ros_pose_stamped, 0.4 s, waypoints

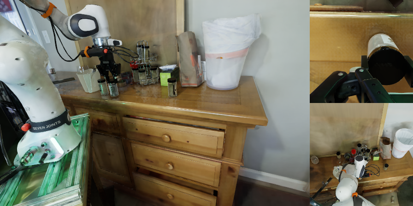R 247 242 87, 1 -3 -100, -75 66 -2, 45. Camera 228 -595 325, 25 86 -44, 94 -32 -10
pose: {position: {x: 0.2466, y: 0.2419, z: 0.0875}, orientation: {x: 0.410, y: -0.912, z: 0.013, w: 0.002}}
gripper: {position: 0.0447}

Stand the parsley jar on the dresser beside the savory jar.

pose: {position: {x: 0.2485, y: 0.2516, z: 0.0810}, orientation: {x: 0.420, y: -0.908, z: 0.000, w: 0.000}}
gripper: {position: 0.0299}
